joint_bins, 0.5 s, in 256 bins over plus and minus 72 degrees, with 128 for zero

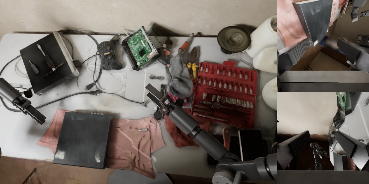R joints -16 78 -51 -97 -59 69 -127, 517 -62 153, 63 78 1, 1 0 -100, 68. L joints -122 -78 90 -75 -79 132 -19, 383 308 127, -51 -72 -46, 1 -54 84, 73. Camera 301 -100 734, 34 12 -93, 10 -99 -9

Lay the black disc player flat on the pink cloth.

done
